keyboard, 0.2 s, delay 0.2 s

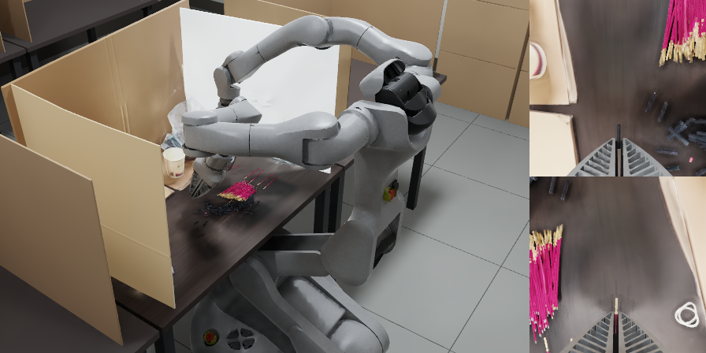R -129 1192 1796, -4 100 -6, -70 1 71, 1. L -225 1185 1631, -44 86 25, 68 50 -53, 3. Camera 1230, 0 56 83, 100 0 0

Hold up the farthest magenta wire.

R> a8 f3 s11 q2 x1 L> d5 f3 w13 i1 j2 x3
